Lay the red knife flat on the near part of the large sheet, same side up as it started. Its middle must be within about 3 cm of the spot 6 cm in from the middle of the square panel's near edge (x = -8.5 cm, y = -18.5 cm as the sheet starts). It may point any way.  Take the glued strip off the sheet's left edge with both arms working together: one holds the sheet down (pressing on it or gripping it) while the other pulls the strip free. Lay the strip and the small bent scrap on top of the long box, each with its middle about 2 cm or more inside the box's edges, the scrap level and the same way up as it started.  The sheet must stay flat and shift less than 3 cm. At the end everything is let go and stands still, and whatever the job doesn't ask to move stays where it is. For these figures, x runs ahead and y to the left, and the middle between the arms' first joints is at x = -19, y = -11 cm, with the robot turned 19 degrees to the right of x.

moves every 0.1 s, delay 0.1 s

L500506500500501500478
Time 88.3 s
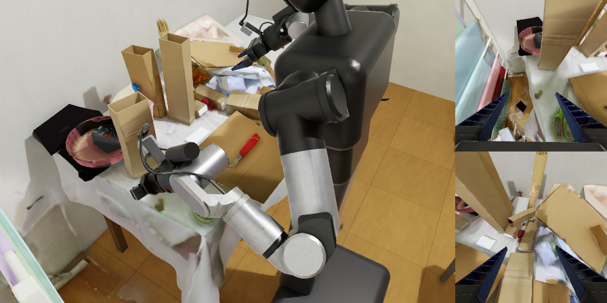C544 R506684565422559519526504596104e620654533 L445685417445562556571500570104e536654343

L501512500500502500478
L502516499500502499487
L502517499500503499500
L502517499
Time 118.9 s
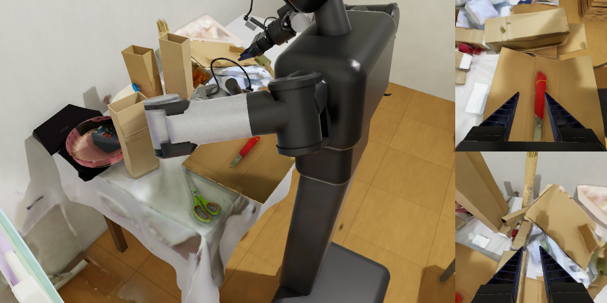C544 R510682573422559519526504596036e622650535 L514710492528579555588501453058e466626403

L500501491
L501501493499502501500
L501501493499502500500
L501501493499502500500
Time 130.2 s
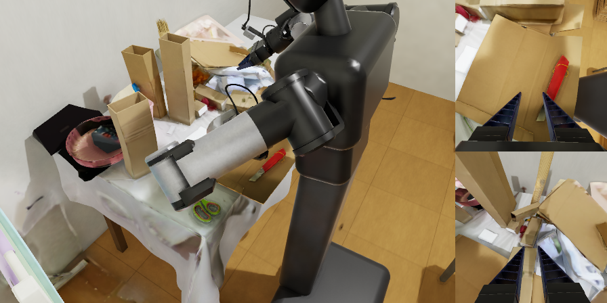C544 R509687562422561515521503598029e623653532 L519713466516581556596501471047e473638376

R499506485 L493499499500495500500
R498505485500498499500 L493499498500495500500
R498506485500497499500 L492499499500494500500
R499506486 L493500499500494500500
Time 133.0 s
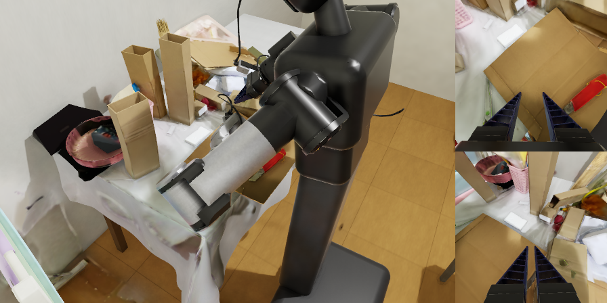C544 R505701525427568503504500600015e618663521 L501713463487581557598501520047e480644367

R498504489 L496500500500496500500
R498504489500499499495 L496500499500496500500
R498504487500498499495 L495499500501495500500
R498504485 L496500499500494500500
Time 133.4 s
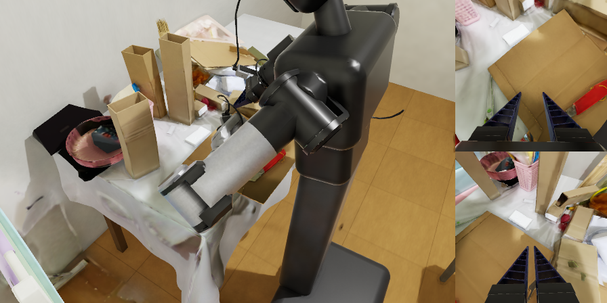C544 R504703520428569501502501600012e616665520 L499713463484581557596501527047e481645367

R498505486501498499500 L496500499500495500500
R498506485 L496500500501495500500
R498505485500498499500 L495500499500495500500
R499505485499498499500 L496501499500495499500
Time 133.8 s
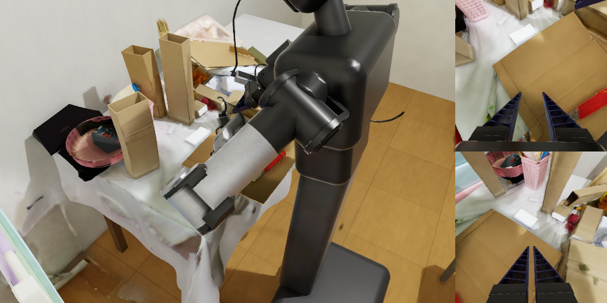C544 R504705514429570499499500600011e615667517 L497713462479581556594501534047e482647367

R499503489 L496500500500496500500
R499504489500498499500 L496501499500496500500
R498505487 L496501499501495500500
R498506485500498499500 L495501498500494500500
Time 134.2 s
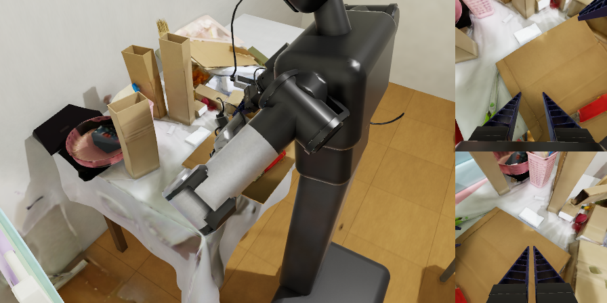C544 R503707510429571498497500600011e614668516 L496713462476580554592500540047e483648368

R499506485500498499500 L495501498500494500500
R499506486500498499500 L495501500500495500500
R498505485500498499500 L496502499500495500500
R498505486500498499500 L496501499500494500500e507508500
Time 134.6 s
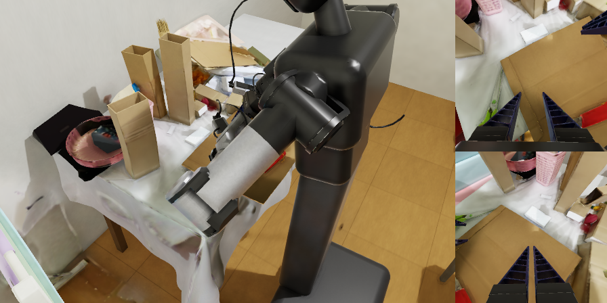C544 R503709504430571496494500600011e612670513 L494714461472580552588500547047e484650368

R499504489 L496501499500496500500
R499505490500498499495 L496501499500496500500
R499506487500498499495 L495501498500495501500
R498507486500498499500 L496501499500494500500
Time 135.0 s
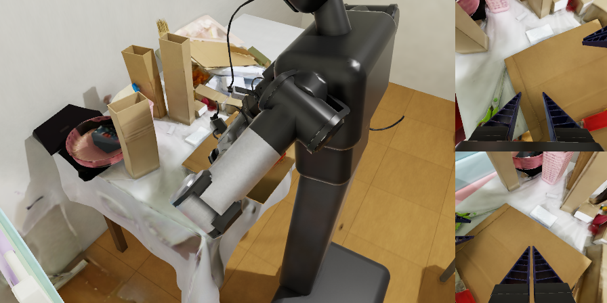C544 R502711499431572494492500600005e611671511 L493714460468580550585501552047e486653368

R499507485500498499500 L497502499500494500500
R499506486501498499500 L496502499501494500500
R499506486500497498500 L496502498500494500500
R498506487500497498500 L496502498500494500500
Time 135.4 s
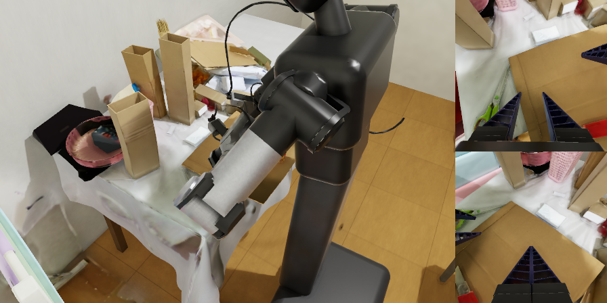C544 R501713494432573493489500599002e609672509 L491714460464580548580500559047e488655369

R498507489500498499496 L496501499500494500500
R499509490 L495502498500494500500
R499509491 L495501499500494500500
R499508492 L496502498500494500500
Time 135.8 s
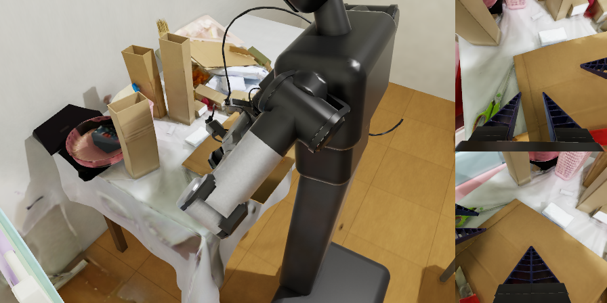C544 R501716489433574491487500599000e608673507 L490715459460580545575500566047e490657370

R499507493 L496501499501494500500
R499506493 L497501498500495500500
R500506493 L497501499500496500500
R500504495 L497501500500497500500
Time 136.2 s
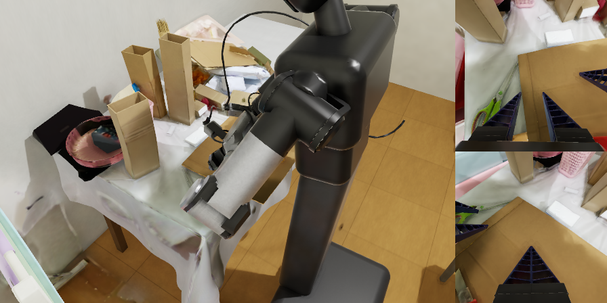C544 R500719487433574491487500599000e608673505 L488715458457580542570500571047e491659371

R500505497 L497501499500497501500e507506501
R499505498 L497501499500496501500e508506501
R500505498 L498502498500496500500
R500505498 L497501499500497500500
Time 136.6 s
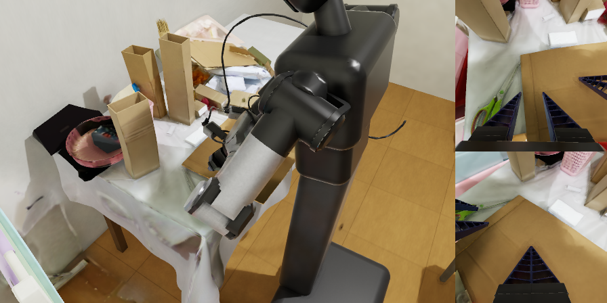C544 R500720486433574491487500599000e608674504 L487715458455580540567501574047e493661372

R499505498e498500504 L498501499500497500500
R499505498e498500504 L498501500500496500500
R499504499 L497501499500496500500
R500504498 L497501499500497500500
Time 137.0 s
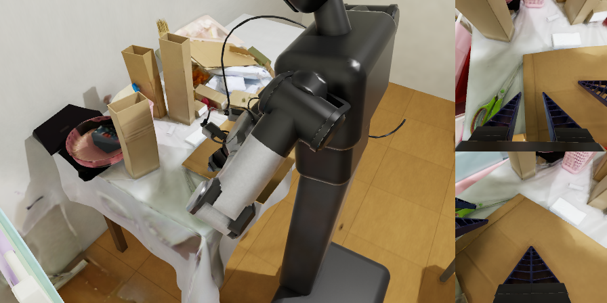C544 R500722485433574491487500599000e608674505 L487716458453580538563501577047e494662373

R500505498 L497501499500497500500
R500505498 L497501500500496500500
R499505498 L497501499500496500500
R500506498 L498501499500497500500
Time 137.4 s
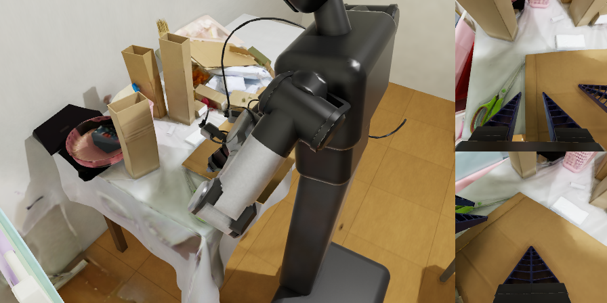C544 R500724485433574491487500599000e608674504 L486716457452580535560500580047e495663374

R501506498 Le507504499
R503505499 Le506504499
R504505500
R504505500
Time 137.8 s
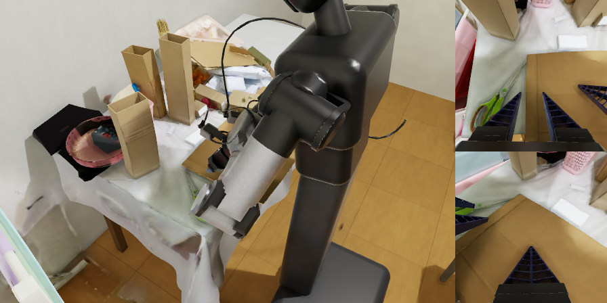C544 R499724484432573491487500599000e608674504 L485716457451580534558501581047e497664374

R504505499
R504505499
R504505500
R504505500
R504505500
R504505500
R504505500
R504505500
R504505499
R504505500
R504505500 L499503500501500501500
R504504500 L499507500
R504504500 L501510497500500501500
R504504500 L501509498501500502500
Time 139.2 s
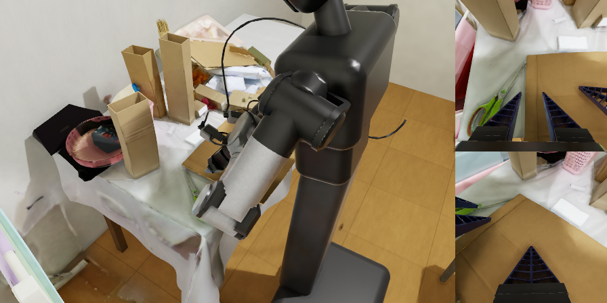C544 R499724484432573491487500599000e608674504 L485717457450579536558500582047e497664373

R504503499 L502508498
R504503500 L501508498500500501500
R503503500 L500506498
R503503500 L501506498e508503496
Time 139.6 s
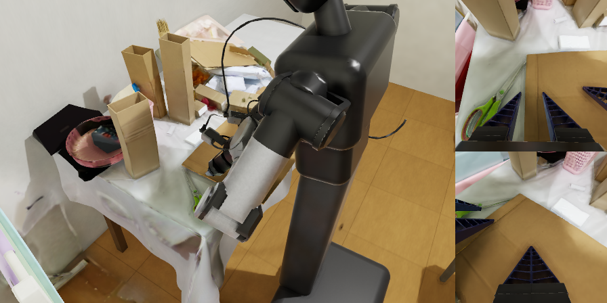C544 R499724484432573491487500599000e608674504 L485720457448577537558500582048e499665372

R503503500 L501505499500500501500e508503496
R503503500 L501505499
R503503500e498499505 L502506499501500501500
R503503500e498499505 L501506499
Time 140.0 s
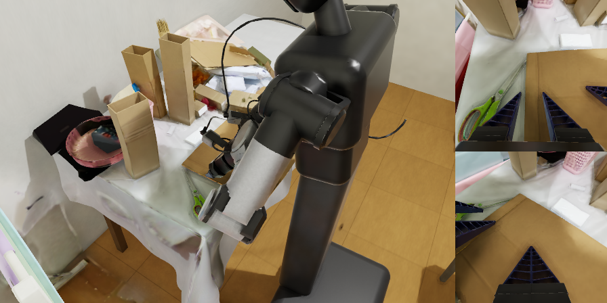C544 R499724484432573491487500599000e608674504 L484722457447576537558501582048e501665371

R503503500 L501507497
R503503500 L500506498500500501500
R503503500 L501506498
R502503500 L502506499501500500500
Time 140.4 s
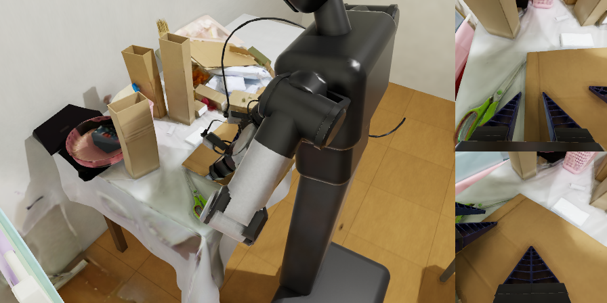C544 R499724484432573491487500599000e607673505 L484724457445575538558501582048e502666370

R502503500 L501505499
R503503500 L501504498
R503503500 L502504497
R502503500 L502504497
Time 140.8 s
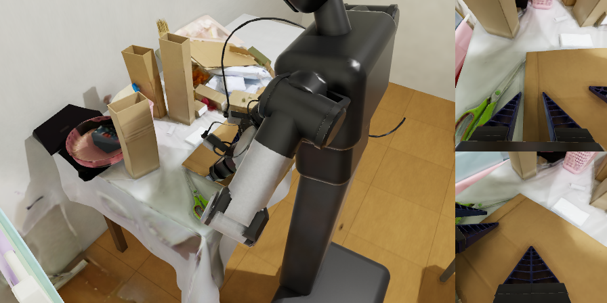C544 R499724484432573491487500599000e607673505 L484724458445574539558499582048e502666369

R502503500 L502504497
R502503500 L502504497
R503503500 L502504497
R503503500 L502504497
R502503500 L502504497
R502503500 L502504497
R502503500 L502504497
R502503500 L502504497
R503503500 L502504497
R502503500 L502504497
R502503500 L502502497
R502503500 L502500497
R503503500 L502500497499500500460
R502503500 L501501498499500500460
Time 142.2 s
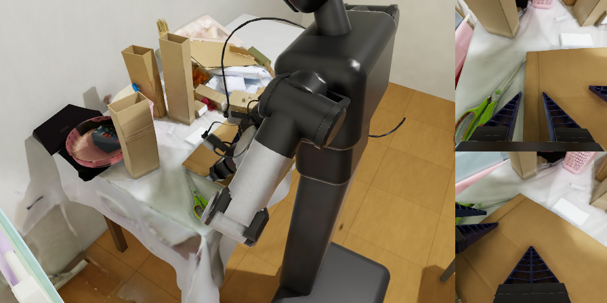C544 R499724484432573491487500599000e607673505 L485724457445574539558500582041e502666369

R502503500 L501501499499500500466
R502503500 L502501499500500500474
R502503500 L502501499500500500474
R502503500 L502501500500500499474
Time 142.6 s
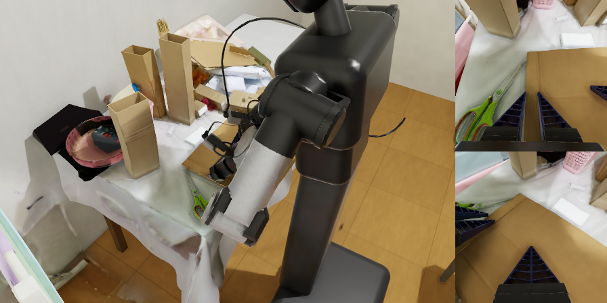C544 R499724484432573491487500599000e607673505 L484724457445574539557500582027e502666369

R502503500 L502500500
R502503500 L501499499
R502503500 L501499500
R502503500 L501498500
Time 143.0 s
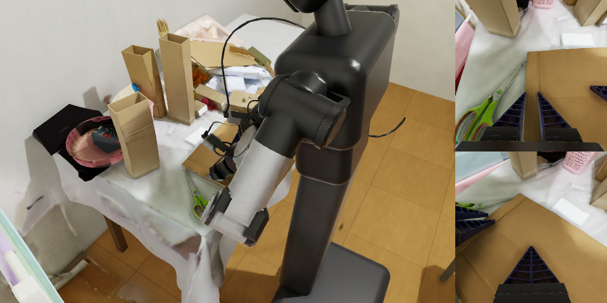C544 R499724484433573491487500599000e607673505 L484724457445574539557500582027e502666369

R502503500 L501498500
R502503500 L501497500
R502503500 L501497501
R502503501 L500496501
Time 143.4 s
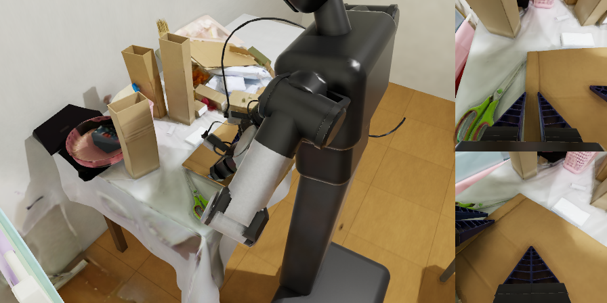C544 R499724484433573491487500599000e607673505 L485724457445574538557500582027e502666369

R502503501 L500496501
R502503501 L500495501
R502503501 L500494501
R502503501 L499493501
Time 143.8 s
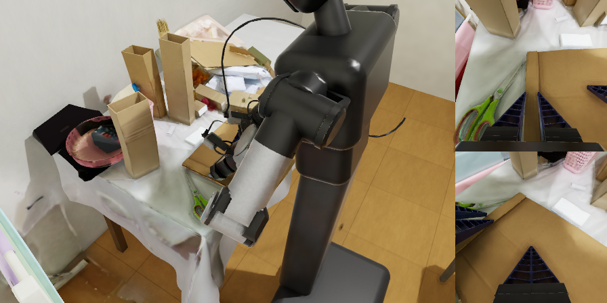C544 R499724484433573491487500599000e607673505 L485723457446575538558500582027e502665369

R502503501 L494490503
R502503501 L491486505
R502503501 L489484506
R502503501 L491486506
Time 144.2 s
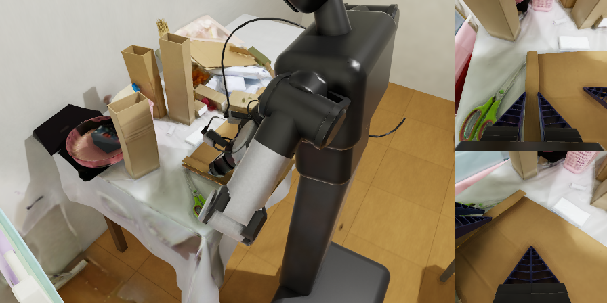C544 R499724484433573491487500599000e607673505 L484720457446575538558500582027e501665370

R502503501 L493491504
R502503501 L496495502
R502503501 L496497501e504502500
R502503501 L496497501e504502500
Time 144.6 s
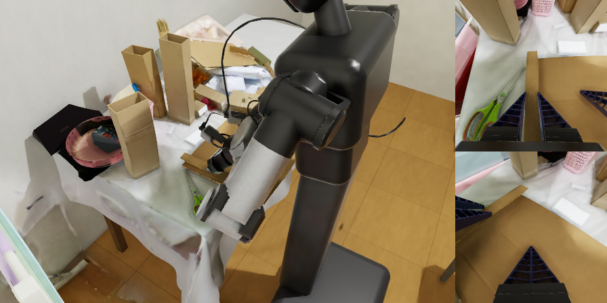C544 R499724484433573491487500599000e607673505 L483717458446575538558500582027e500665371

R502503501 L497498501
R502503501 L497498501
R502503501 L498498501
R502503501
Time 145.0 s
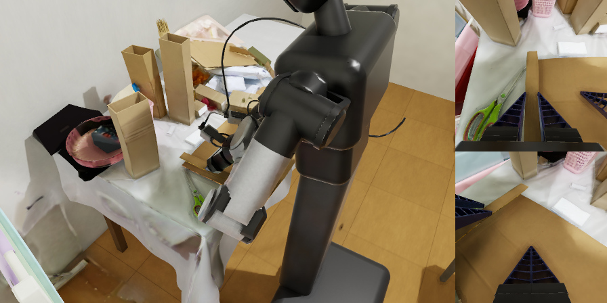C544 R499724484433573491487500599000e607673505 L483717458446575538558500582027e500665371

R502503501
R502503501
R502503501
R502503501
R502503501
R502497501
R502491502
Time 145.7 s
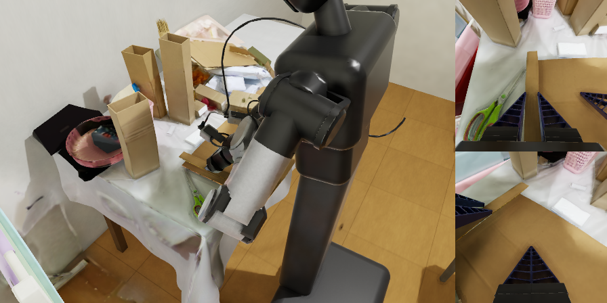C544 R500724484433574491487500599000e607673505 L482717459445574539558500582027e501665371

R500485502
R496481502
R496481501
R496481501
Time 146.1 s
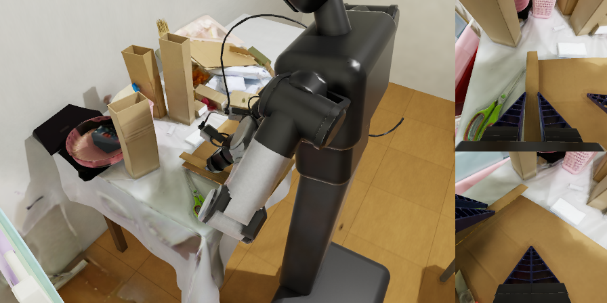C544 R501720485434575491487500599000e607673506 L482717459445574539558500582027e501665371

R496480501
R496482501
R496485505 L499497504500503501490
R496486509 L499493509500505501490
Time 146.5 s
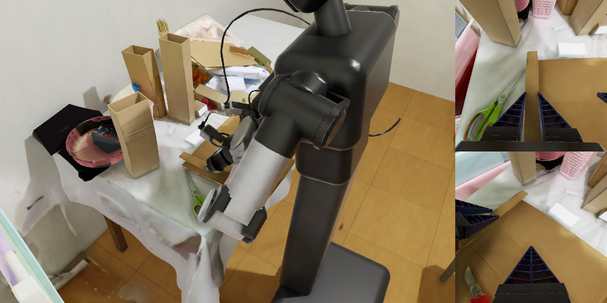C544 R501714485434575491487501599000e605674507 L482717459445574539558500581027e500665371

R496486512 L498490512500506501490e496499503
R496485512 L497490512501506500490e496499503
R496485512501501501500 L498491512501506500490
R496485512 L497490511500506501490
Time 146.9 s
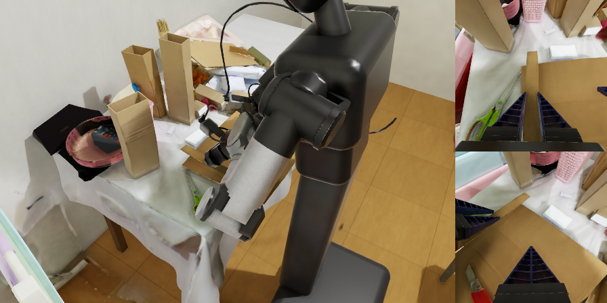C544 R501710489435575491487501599000e604673510 L482713463449574543565500576027e499665372

R496487508 L498491510501504501490
R496490510500501502500 L499493509501504501490
R497491512 L501495509500505500490
R497491515500502502500 L500494509501505500490
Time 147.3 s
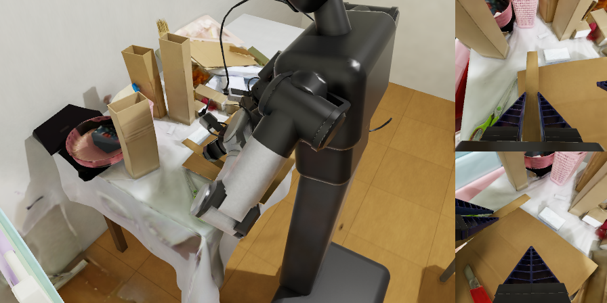C544 R501707493435575492488500599000e603672512 L482711467451574547570500572027e496664374

R496490515 L500494509501505501490
R496490514 L501495509500505501490
R496490515 L502495510500505500490
R497490515501501501500 L501495510501505500490
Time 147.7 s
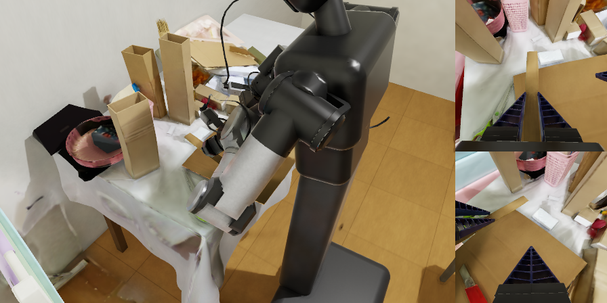C544 R500705499434575493490501599000e603671515 L483709470455573551575500566027e494663375

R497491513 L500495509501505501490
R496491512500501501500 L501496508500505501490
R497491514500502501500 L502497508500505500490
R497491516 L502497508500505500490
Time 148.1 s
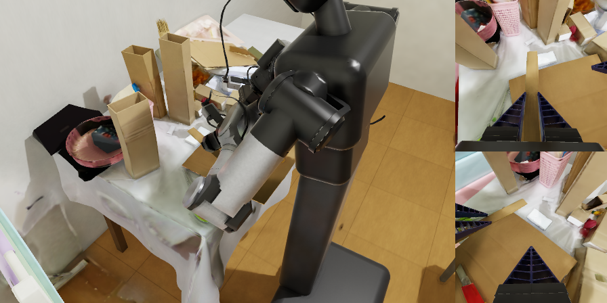C544 R500703504434575494491501600000e603670519 L484707474458573555580500561027e492661376

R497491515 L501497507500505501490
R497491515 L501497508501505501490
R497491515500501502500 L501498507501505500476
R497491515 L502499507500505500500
